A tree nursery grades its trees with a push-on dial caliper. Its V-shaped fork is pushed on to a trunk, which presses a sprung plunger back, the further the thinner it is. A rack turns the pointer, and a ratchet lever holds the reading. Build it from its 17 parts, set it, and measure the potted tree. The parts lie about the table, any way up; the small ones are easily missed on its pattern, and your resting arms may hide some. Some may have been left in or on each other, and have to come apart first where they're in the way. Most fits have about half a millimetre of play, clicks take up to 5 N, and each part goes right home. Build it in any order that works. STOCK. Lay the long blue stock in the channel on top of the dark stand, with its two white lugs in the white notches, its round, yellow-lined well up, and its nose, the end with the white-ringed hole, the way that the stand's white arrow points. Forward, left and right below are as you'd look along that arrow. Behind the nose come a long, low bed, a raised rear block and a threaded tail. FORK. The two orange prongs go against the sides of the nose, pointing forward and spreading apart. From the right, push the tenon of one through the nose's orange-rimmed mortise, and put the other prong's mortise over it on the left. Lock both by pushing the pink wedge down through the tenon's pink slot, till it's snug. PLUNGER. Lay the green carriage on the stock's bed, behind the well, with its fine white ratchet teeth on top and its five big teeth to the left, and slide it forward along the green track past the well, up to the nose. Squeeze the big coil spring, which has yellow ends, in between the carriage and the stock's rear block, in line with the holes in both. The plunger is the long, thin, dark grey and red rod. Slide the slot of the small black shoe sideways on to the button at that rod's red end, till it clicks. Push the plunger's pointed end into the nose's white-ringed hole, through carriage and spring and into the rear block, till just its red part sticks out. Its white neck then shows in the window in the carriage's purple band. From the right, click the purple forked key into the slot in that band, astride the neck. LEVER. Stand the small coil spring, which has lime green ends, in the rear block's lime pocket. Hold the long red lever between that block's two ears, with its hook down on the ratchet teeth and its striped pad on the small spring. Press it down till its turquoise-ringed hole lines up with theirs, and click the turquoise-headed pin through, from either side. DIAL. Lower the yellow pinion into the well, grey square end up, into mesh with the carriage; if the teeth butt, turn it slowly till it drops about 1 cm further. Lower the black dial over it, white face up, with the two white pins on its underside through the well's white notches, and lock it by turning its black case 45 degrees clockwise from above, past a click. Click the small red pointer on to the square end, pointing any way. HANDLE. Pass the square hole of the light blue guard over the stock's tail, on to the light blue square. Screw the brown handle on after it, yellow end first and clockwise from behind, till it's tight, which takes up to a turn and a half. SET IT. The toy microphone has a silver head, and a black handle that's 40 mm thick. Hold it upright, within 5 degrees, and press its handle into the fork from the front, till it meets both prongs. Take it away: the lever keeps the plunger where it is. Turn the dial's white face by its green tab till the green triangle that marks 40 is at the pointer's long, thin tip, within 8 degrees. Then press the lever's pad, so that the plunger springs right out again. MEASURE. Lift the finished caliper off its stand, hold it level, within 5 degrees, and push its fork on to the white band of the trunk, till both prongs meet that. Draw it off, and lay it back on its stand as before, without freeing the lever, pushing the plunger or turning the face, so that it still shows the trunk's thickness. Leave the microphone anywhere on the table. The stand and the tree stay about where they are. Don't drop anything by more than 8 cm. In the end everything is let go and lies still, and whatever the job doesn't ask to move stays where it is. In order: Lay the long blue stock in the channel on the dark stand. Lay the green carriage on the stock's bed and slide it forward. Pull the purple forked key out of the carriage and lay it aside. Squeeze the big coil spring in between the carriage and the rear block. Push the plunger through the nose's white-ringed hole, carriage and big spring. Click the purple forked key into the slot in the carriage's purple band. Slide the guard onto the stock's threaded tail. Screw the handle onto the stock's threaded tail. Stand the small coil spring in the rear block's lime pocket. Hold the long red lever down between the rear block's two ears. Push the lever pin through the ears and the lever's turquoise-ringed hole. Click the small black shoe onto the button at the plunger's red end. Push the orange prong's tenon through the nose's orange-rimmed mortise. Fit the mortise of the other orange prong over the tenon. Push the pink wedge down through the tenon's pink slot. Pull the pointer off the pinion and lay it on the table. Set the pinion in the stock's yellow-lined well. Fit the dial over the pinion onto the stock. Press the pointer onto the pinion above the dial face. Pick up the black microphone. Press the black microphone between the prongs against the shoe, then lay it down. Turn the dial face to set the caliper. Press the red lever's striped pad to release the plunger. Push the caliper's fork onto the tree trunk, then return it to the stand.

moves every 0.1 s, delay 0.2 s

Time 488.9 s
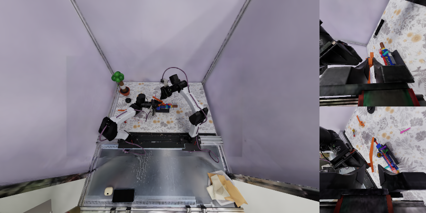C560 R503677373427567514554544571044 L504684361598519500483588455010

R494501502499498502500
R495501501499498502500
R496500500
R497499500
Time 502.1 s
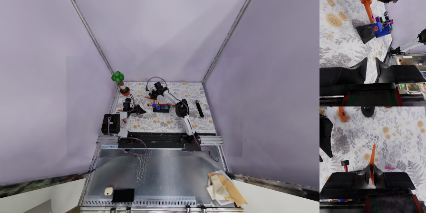C560 R472719401424563513516499599013 L461725362586534537547419465027

L495502510493495500500
L497500510495497501500
L498498510498497501500
L498497510
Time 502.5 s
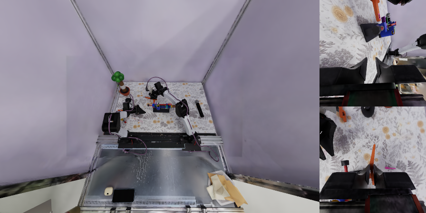C560 R472719401424563513516499599013 L460727362585536538547415474027

L498497509
L498497509
L498497508
L499499506
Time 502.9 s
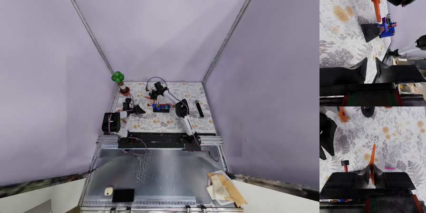C560 R472719401424563513516499599013 L460727363585536538547415475027

L499501502
hold
hold
hold
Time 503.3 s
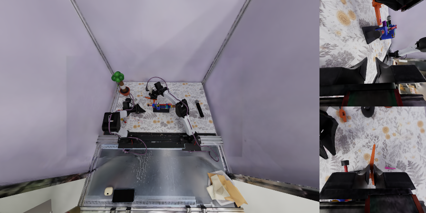C560 R472719401424563513516499599013 L459726365584537539548416476027

hold
R499498501501500503490
R498496502502501506490
R498498499502500505490
R497495498501500505490
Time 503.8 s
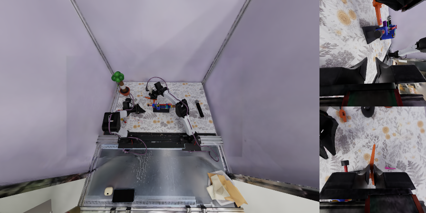C560 R472719401424563513516499599013 L459726365584537539548416477027

R497492497501500504490
R497492497501500504490
R497493497500499503490
R497493499500499503490
